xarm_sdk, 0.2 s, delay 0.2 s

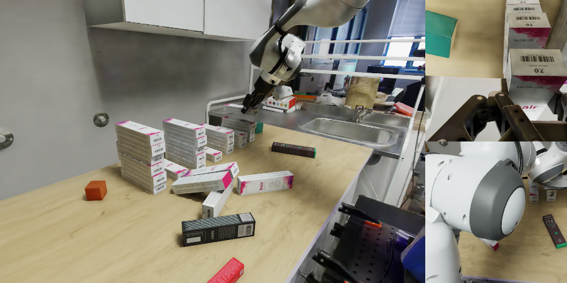R 685 -287 140, 54 2 -84, -2 100 1, 45. Camera 135 569 365, 62 -70 -35, -75 -66 2
arm.set_servo_cartesian([685.0, -287.0, 139.6, 179.6, 32.5, -178.8])
arm.set_gripper_position(432)

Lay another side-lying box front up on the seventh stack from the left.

arm.set_servo_cartesian([694.6, -285.8, 135.1, 180.0, 33.8, -177.1])
arm.set_gripper_position(57)
